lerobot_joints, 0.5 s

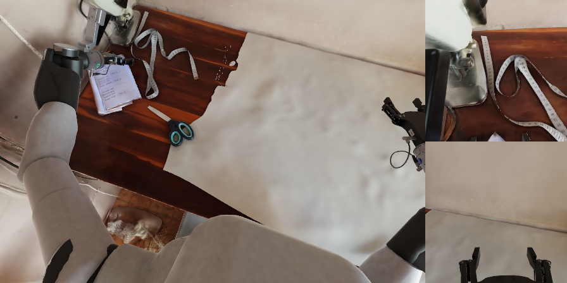R joints 11 20 20 -107 7 45 36, 568 -311 206, 92 28 -26, 29 -96 -2, 70. L joints -42 55 29 -44 -37 35 -32, 581 593 26, 68 -2 -73, -3 -100 -1, 70. Camera 106 68 756, 34 11 -94, 32 -95 0
{"right_j1.pos": 10.9, "right_j2.pos": 19.6, "right_j3.pos": 19.7, "right_j4.pos": -106.7, "right_j5.pos": 7.2, "right_j6.pos": 44.7, "right_j7.pos": 36.3, "right_grip.pos": 100, "left_j1.pos": -41.7, "left_j2.pos": 54.6, "left_j3.pos": 29.3, "left_j4.pos": -43.7, "left_j5.pos": -37.1, "left_j6.pos": 34.5, "left_j7.pos": -32.1, "left_grip.pos": 100}

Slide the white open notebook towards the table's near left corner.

{"right_j1.pos": 10.9, "right_j2.pos": 19.6, "right_j3.pos": 19.7, "right_j4.pos": -106.7, "right_j5.pos": 7.2, "right_j6.pos": 44.7, "right_j7.pos": 36.3, "right_grip.pos": 100, "left_j1.pos": -25.1, "left_j2.pos": 65.6, "left_j3.pos": 22.4, "left_j4.pos": -61.6, "left_j5.pos": -47.3, "left_j6.pos": 43.2, "left_j7.pos": -27.4, "left_grip.pos": 100}
